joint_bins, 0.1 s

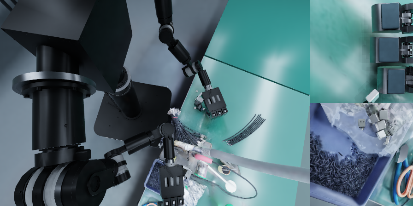R joints 106 -83 -112 -62 106 -111 -87, 379 -453 78, -9 4 -99, 40 91 0, 101, tips -112 -46 142, -149 -159 134, -124 -181 134, -99 -200 126. L joints -107 -96 -116 33 -88 -52 -33, 524 -14 2, 0 14 -99, 92 -38 -5, 8, tips -113 72 126, -91 89 117, -63 102 116, -40 119 108. Torso joints 42. Base. Camera 254 -320 920, -6 31 -95, 98 19 0

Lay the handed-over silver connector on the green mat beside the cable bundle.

128 128 128 128 128 128 128 224 128 128 128 128 128 128 128 128 128 128 128 128 128 128 128 129 128 128 126 49 128 128 128 125 132 131 122 137 134 122 137 134 128 128 128 128
